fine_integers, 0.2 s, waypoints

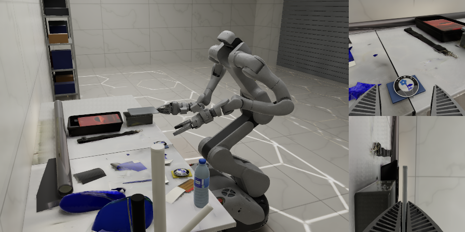R 365 -356 102, 100 1 4, -4 0 100, 7. L 376 65 105, 79 -36 -49, -42 -91 0, 89. Camera 976 1689 831, -32 -88 -34, -94 34 0
36517,-35596,10225,11698,11855,12364,686,37602,6454,10483,24807,-5403,14562,8902

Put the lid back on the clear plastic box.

36467,-36539,10127,11756,11757,12361,0,37598,6459,10463,24794,-5401,14570,9060
